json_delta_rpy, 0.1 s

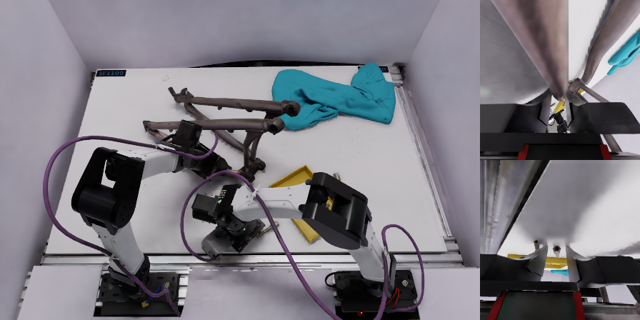R 172 7 13, 12 -13 -98, 72 70 0, 42. L 335 89 28, 34 -44 -83, 66 -52 54, 28. Camera -176 24 953, 51 1 -86, 0 -100 -2

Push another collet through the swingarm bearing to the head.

{"right": {"grip": 0.43}, "left": {"grip": 0.00}}
